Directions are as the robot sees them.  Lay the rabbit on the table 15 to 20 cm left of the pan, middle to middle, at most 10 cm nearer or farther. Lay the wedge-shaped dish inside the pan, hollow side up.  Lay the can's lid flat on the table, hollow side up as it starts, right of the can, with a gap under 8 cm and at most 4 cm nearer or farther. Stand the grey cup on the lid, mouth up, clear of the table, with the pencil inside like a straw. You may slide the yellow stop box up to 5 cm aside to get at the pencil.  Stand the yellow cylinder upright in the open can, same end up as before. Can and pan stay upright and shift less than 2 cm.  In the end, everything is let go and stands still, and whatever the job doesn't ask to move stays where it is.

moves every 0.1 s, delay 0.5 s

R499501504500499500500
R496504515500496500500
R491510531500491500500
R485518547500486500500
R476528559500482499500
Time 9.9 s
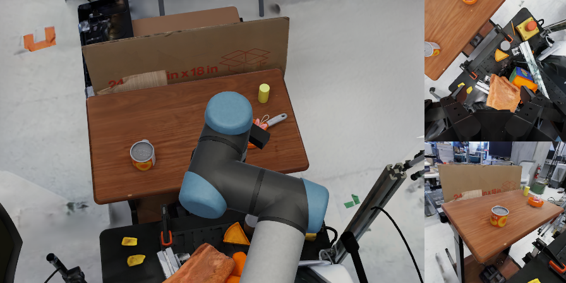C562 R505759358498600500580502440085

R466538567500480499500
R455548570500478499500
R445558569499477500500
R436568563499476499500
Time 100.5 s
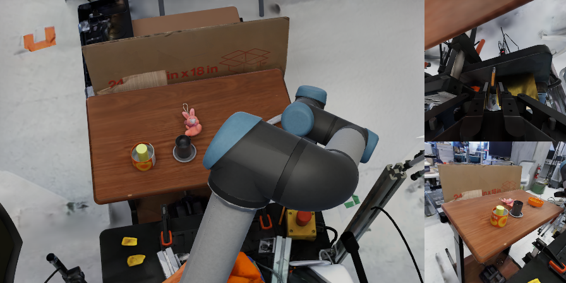C562 R548838383482572433596500473014

R500504500
R500504500
R500503500
R500503499
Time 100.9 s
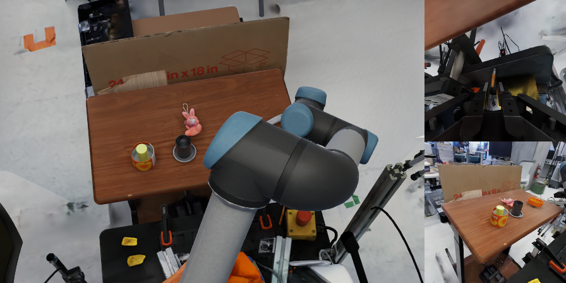C562 R548839382482571433596500473014

R500503499
R500503499
R500503500
R500503500
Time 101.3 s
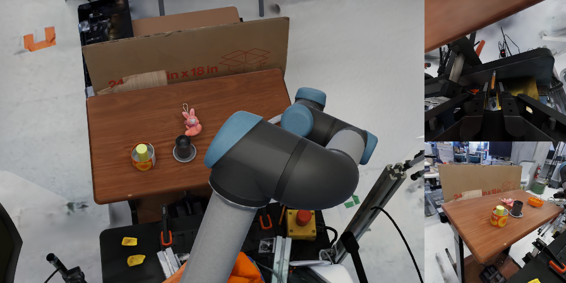C562 R548840382481571432596500473014

R500503500
R501503500
R500503500
R500503500
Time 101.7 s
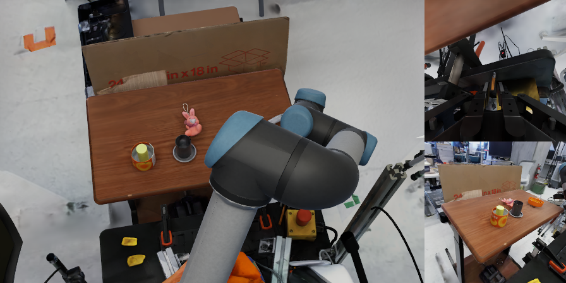C562 R548841382481571433596500473014

R500502500
R500502499
R500502499
R500502500
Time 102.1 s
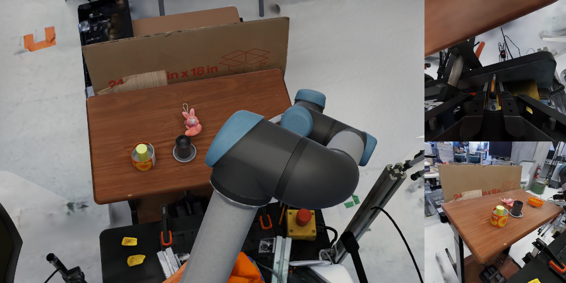C562 R549842382481571432596500473014

R500502500
R500502500
hold
hold
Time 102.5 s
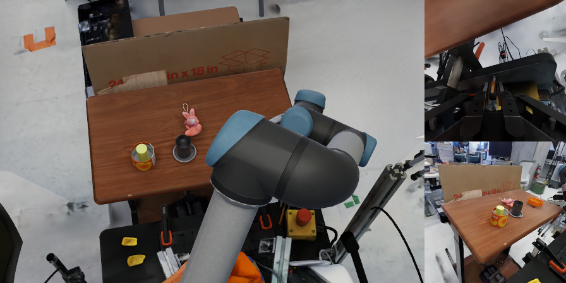C562 R548843382481571433596500473014

hold
hold
R500500500500500500485
R500500500500500500485
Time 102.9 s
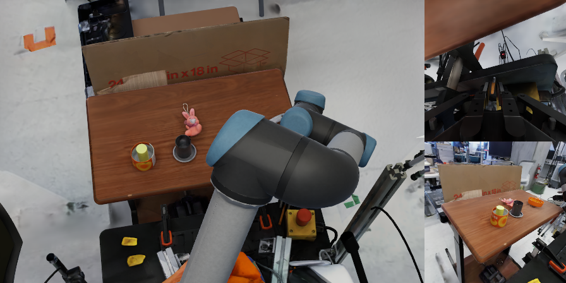C562 R549843382481571432596500473014

R500500499500500500487
R500500500500500500495
R500500500500500500495
R500500500500500500495
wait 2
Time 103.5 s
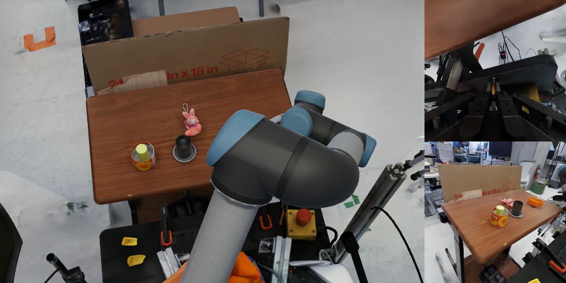C562 R549843382482571433596500473005

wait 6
R500495500
R500489500
R500480500
R500475501
R500476502502500499495
R499479502
R491481506509498499495
R483480510515496500495
R477479514522495499495
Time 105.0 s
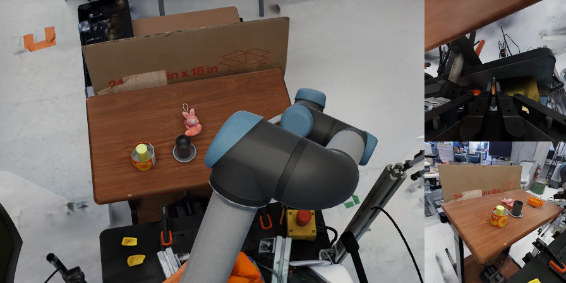C562 R548838382481571432596500473005

R476479515523495499495
R475480515523495499495
R475480515522494500495
R475480514522494499495
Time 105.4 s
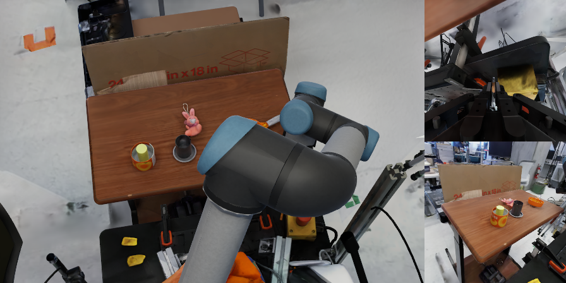C562 R546832384484577439597501475005

R475479514523494499495
R475479514523495499495
R475479515523495500495
R475479515522495499495
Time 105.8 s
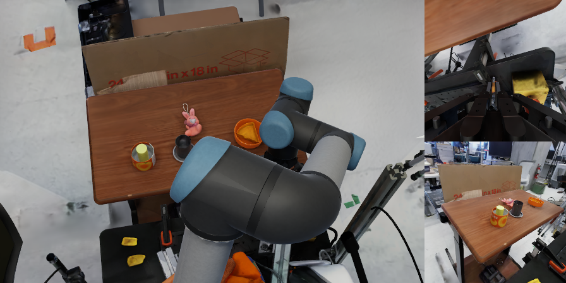C562 R537825389488592462598505482005

R475479514522494499495
R476480513521494499495
R477481512520495500495
R486488508512497500495
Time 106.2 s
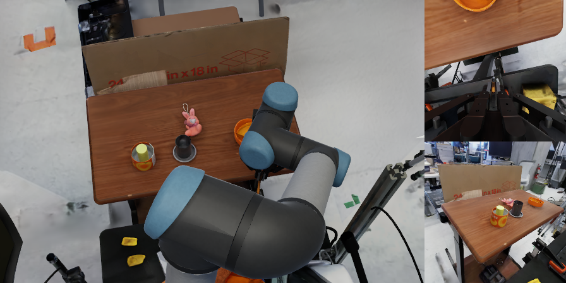C562 R529818395492599489599507491005

R493494503505499500495
hold
hold
hold
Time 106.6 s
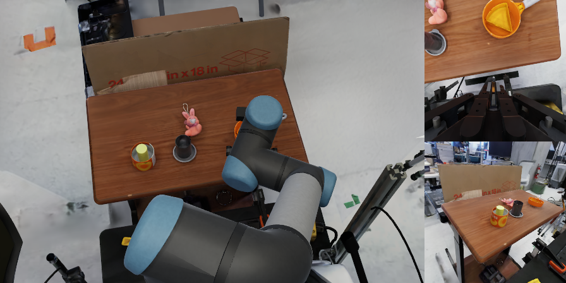C562 R521812400494599515600506499005

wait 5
R497500504502499499495
R488500513505499498495
R474500524510498497495
R458500533514497497495
R446498537517495498495
R438497535518495499495
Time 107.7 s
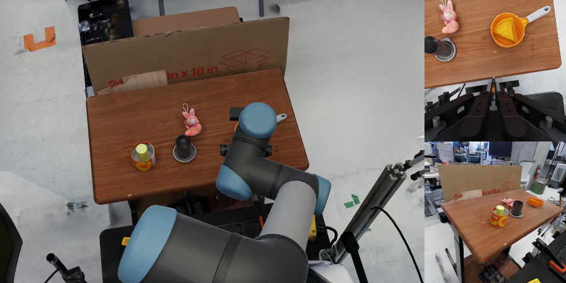C562 R519810401494598520600505501005

R436495530518495501495
R438494523517496502495
R448494515513496502495
R466496508509498502495
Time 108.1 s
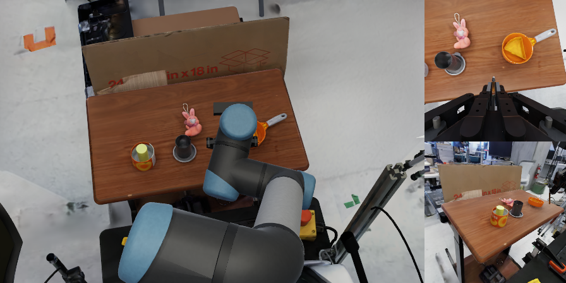C562 R506809412498594535600501505005

R485499503504499501495
R497501501
hold
hold
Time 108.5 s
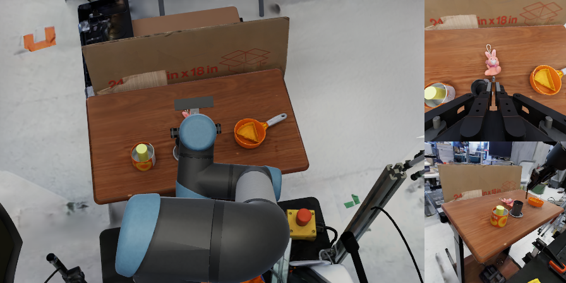C562 R484807422494584554599500511005

hold
hold
hold
hold
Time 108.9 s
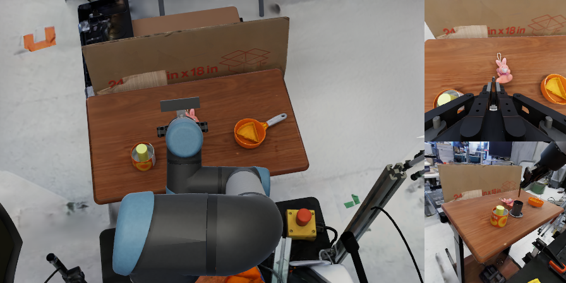C562 R480806423493582557599500512005

hold
R500505500
R501510499
R501514498
R501513497
R500512498
R501511498
R501510498
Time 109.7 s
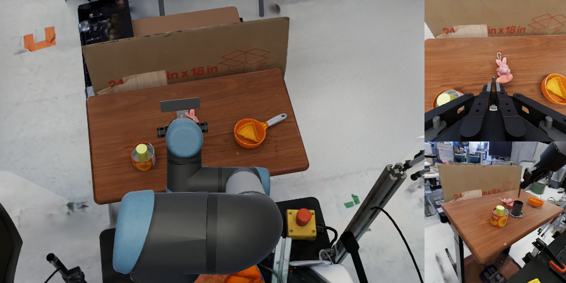C562 R480808423493582557599500512005

R501509497
R500508498
R500507498
R500507498
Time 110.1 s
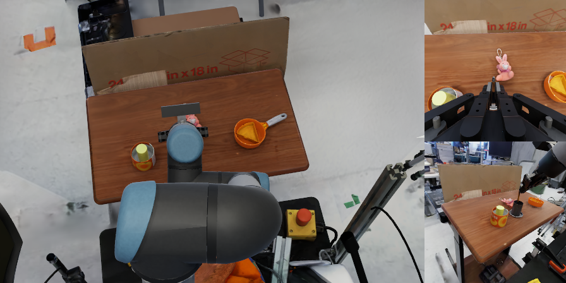C562 R480812423493582557599500512005

R500506498
R501506499
R501505499
R500505498
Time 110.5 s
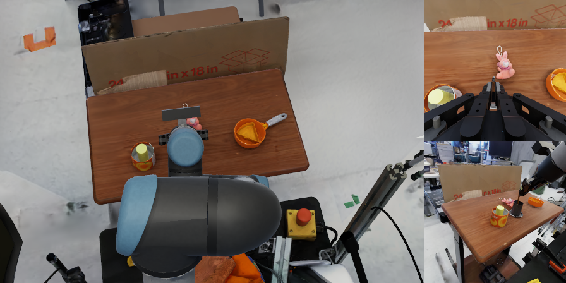C562 R480815422493582557599500512005

R500504498
R500504498
R500504499
R500503499
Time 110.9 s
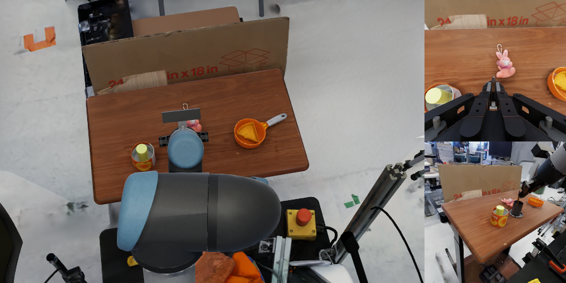C562 R481817422493582557599500512005

R500503499
R500503499
R500503499
R500503499
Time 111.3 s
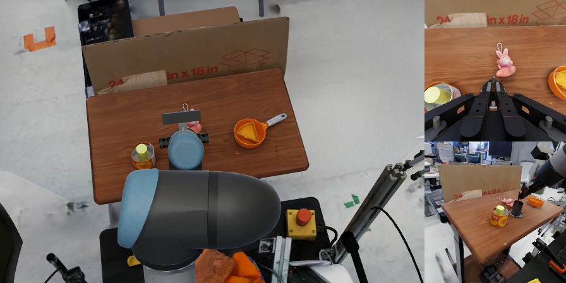C562 R480818421493582557599500512005

R500503498
R500504498
R501504498
R501504499
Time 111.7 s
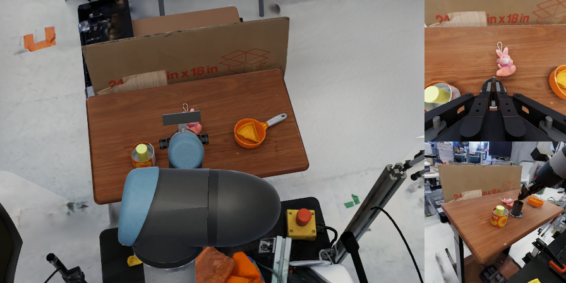C562 R480819421493582557599500512005

R500502499
hold
hold
hold
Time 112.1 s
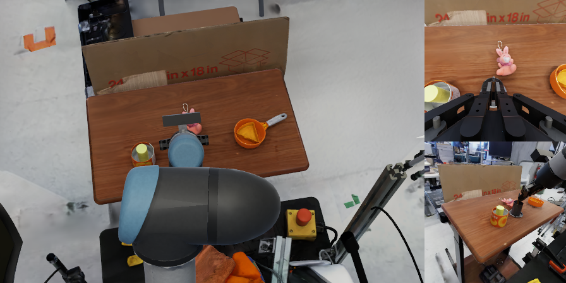C562 R480820421493582557599500512005

R500500500499500500514
R500500500499500500513
R500500500500500500513
hold
hold
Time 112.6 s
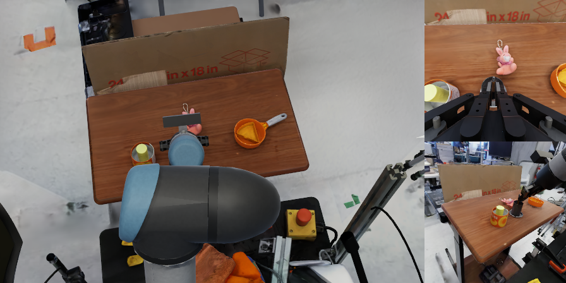C562 R481821421493582557599500512005

hold
hold
hold
hold
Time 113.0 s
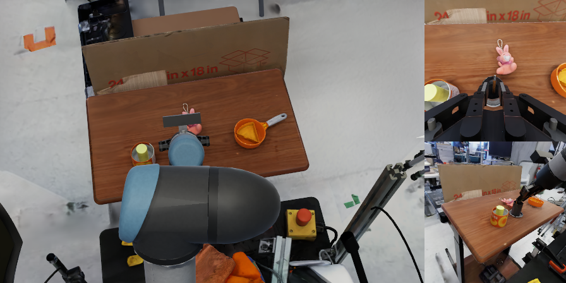C562 R481821421493582557599500512018

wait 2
R500493500
R500486500
R501475498498500499540
R501469496495500499540
R502456489489500498540
R502448484485500498540
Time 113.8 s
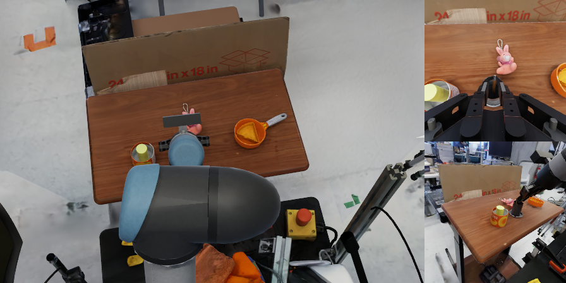C562 R481821421493582557599500512018

R502460487489500498539
R500479494494500499525
R499496499499500499513
R499497500
